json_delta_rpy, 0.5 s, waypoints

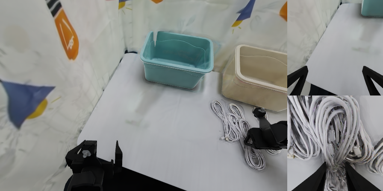R 309 -402 27, 0 0 -100, -4 -100 0, 33. L 289 162 120, 85 7 -53, 1 -99 -12, 99. Base. Camera 218 24 557, 50 0 -86, 0 -100 0

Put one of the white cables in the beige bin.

{"right": {"position": {"x": -3.2, "y": 1.4, "z": 43.9}, "rotation": {"roll": 0.0, "pitch": 1.7, "yaw": 4.7}, "grip": 0.00}, "left": {"position": {"x": 0.0, "y": 0.0, "z": -0.1}, "rotation": {"roll": 0.0, "pitch": -0.1, "yaw": 0.0}}, "base": {"forward": 0.0, "left": 0.0, "turn_left": 0.1}}
